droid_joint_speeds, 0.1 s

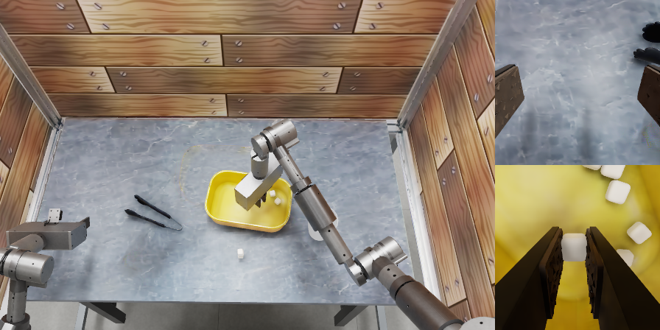R joints 152 -111 -88 -60 11 112 -15, 479 -62 60, -1 -1 -100, 76 -65 0, 14. L joints 93 113 -87 -137 7 94 -11, 373 437 146, 59 -1 -81, 0 -100 1, 78. Camera -34 -44 1188, 49 1 -87, 1 -100 -1

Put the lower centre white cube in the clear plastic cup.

[0.14, 0.06, 0.20, -0.29, -0.01, 0.52, 0.30, 0.88, 0.00, 0.00, 0.00, 0.00, 0.00, 0.00, 0.00, 0.00]
